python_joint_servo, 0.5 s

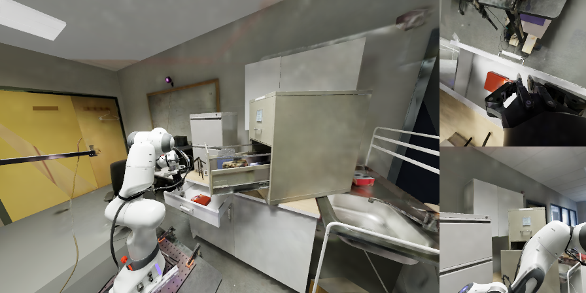R joints 20 21 18 -115 -21 116 31, 438 285 34, -9 -33 -94, -37 89 -27, 24. Camera -172 -558 637, 81 54 -23, 54 -84 -4
arm.servo_j([0.356, 0.365, 0.322, -2.010, -0.361, 2.025, 0.532])
arm.gripper.move(0.024)

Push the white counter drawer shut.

arm.servo_j([0.438, 0.043, 0.309, -2.666, -0.872, 2.371, 1.372])
arm.gripper.move(0.000)
